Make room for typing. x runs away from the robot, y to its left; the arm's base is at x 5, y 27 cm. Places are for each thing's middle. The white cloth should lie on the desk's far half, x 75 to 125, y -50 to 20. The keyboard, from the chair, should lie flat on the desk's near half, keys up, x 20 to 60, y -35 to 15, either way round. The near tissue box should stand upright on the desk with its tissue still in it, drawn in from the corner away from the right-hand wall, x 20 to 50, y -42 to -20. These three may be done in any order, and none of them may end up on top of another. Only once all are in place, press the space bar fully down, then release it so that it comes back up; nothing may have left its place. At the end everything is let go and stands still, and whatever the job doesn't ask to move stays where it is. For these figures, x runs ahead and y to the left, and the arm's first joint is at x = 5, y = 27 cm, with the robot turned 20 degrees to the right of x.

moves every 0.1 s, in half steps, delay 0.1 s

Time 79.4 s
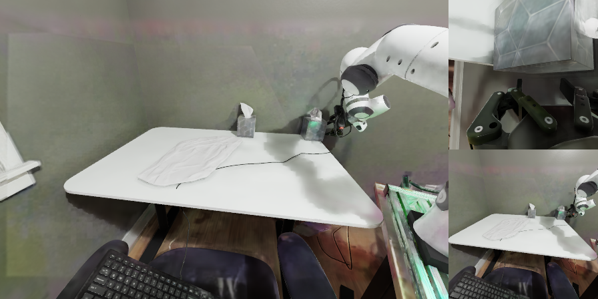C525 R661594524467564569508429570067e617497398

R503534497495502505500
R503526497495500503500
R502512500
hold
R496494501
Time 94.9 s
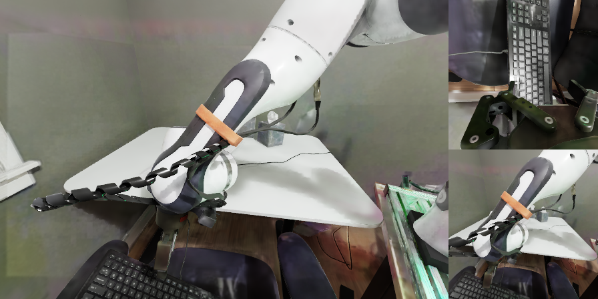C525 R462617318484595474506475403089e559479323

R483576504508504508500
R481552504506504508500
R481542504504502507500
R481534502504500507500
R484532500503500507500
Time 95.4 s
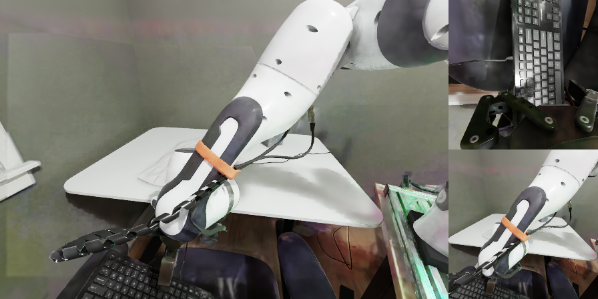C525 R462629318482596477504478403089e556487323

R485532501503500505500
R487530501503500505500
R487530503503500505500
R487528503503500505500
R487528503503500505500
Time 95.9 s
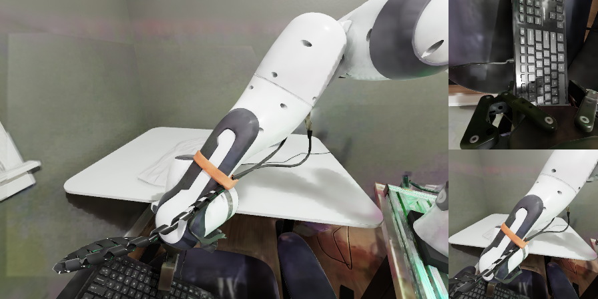C525 R462633318482596477504478403089e555491323

R487522503503500505500
R487516503503500507500
R487512503503500507500
R487508503503500505500
R489506504
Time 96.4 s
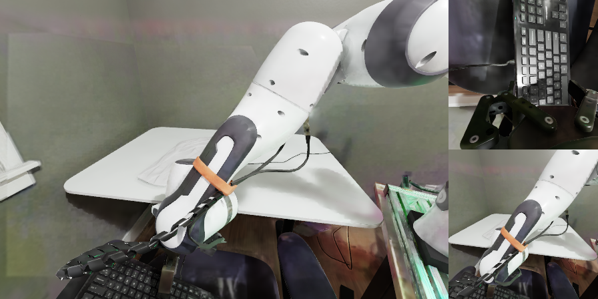C525 R461636318481596477504478403089e555493323

R489506504
R493506503
R496506501
R498504500
hold
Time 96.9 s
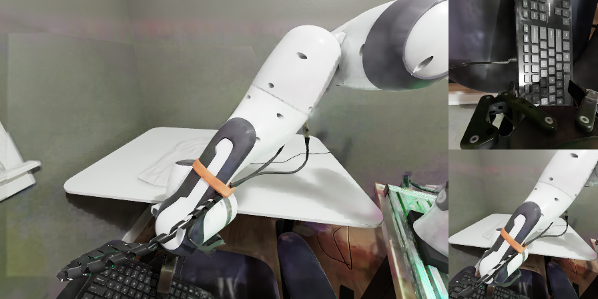C525 R460636319480595478504479402089e554494323

hold
hold
hold
hold
hold
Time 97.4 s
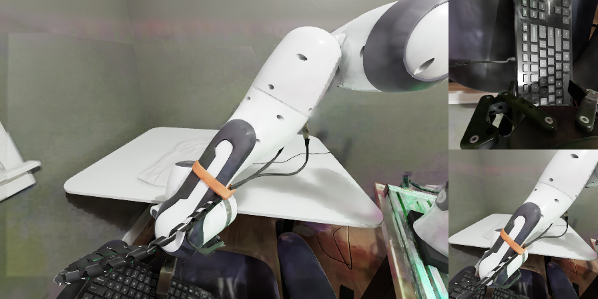C525 R460636318479595478505479402089e554495323

hold
hold
hold
hold
hold
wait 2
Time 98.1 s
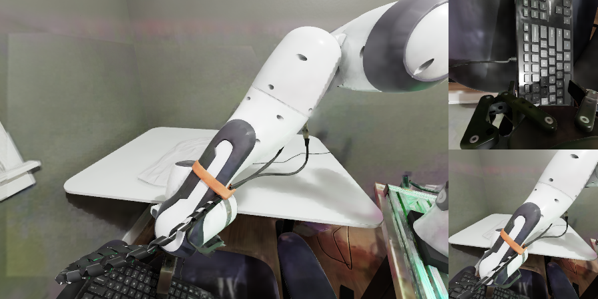C525 R460636319479595479505479402089e554495322

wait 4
R494514501
R485528503502500500500
R475542502
R467554502
R471546493
R476534482
R484520472495496495500
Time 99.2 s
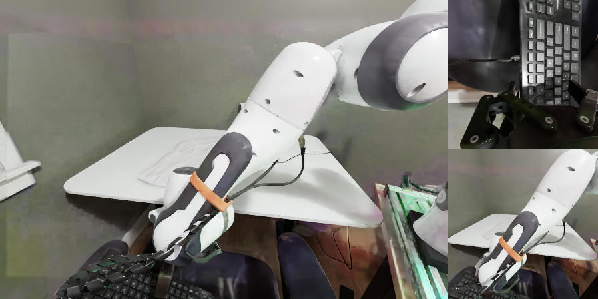C525 R457641319479596480505481402089e553500321

R488508464492492492500
R495500462488486489500
R499498461485482486500
R501496451483478484500
R502496449481474483500
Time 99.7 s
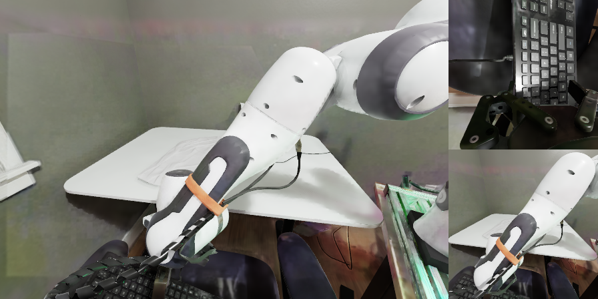C525 R457642314484595475509476403089e553503321

R501500459485478486500
R502504482488484491500
R502510499492488492500
R504510509493488494500
R505510515493490494500
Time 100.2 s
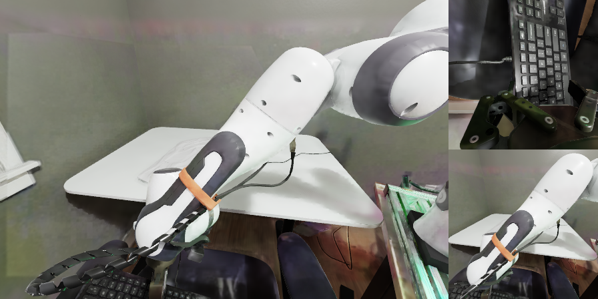C525 R457640310492595469516470406089e553504321

R504508519493490494500
R503508523495490495500
R501508521495492495500
R500508516497492497500
R500508510497494497500
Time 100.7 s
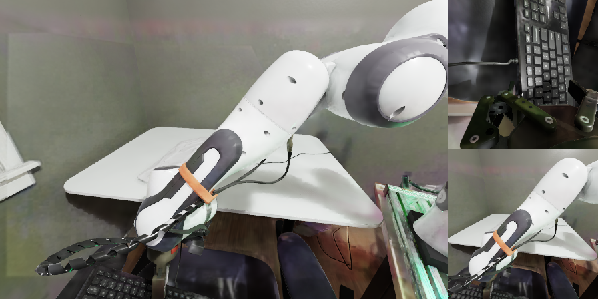C525 R457641313494594467519468407089e553506323

R501508504497494497500
R501506502497496497500
R501506502497496497500
R501506504497496497500
R501506506
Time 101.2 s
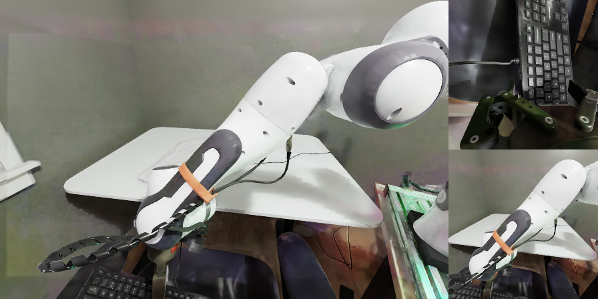C525 R458641313495594466520468407089e553507324

R499504506
R499502504
hold
R499500494
R501500494
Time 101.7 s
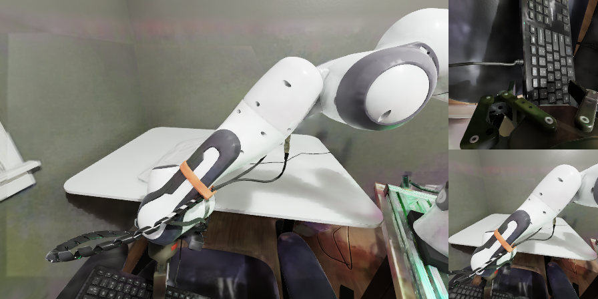C525 R457642314496594465521466408089e553508326

hold
hold
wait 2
R505502503488496505500
R507506506476490513500
R509508506465486518500
